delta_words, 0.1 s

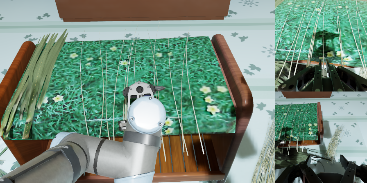R 323 418 375, 2 88 48, 100 1 -5, 88. L -22 655 524, -7 82 57, 99 0 11, 18. Camera 662, -3 70 72, 100 5 0

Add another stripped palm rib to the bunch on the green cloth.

L right 0 close 17
